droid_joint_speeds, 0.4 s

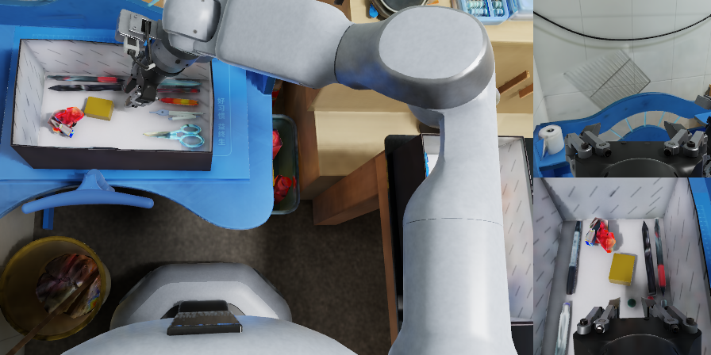R joints -154 -84 88 66 72 -25 -36, 495 143 52, -5 47 -88, 100 -2 -6, 31. L joints 100 -63 -74 -136 -40 34 22, 414 325 327, 93 -27 -26, -28 -96 0, 90. Camera 153 0 906, 21 -14 -97, -4 -99 13

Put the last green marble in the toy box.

[-0.05, -0.03, -0.02, -0.08, -0.02, 0.04, -0.01, 0.65, 0.00, 0.00, 0.00, 0.00, 0.00, 0.00, 0.00, 0.00]
